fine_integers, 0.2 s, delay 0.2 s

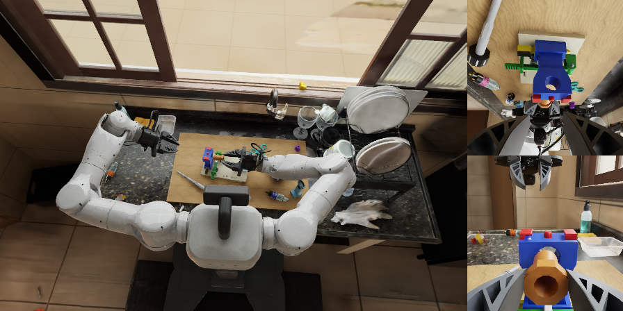R 383 38 115, 13 99 -1, 99 -13 -1, 32. L 384 247 201, 1 -79 -61, 100 1 1, 37. Camera -178 -25 1209, 47 2 -88, 6 -100 1
38305,3846,11485,-13137,-11523,-12904,3179,38406,24668,20087,16720,16752,-8081,3726

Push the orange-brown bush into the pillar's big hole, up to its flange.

38583,3727,11040,-13095,-11377,-12945,0,38397,24662,20075,16720,16752,-8081,3762
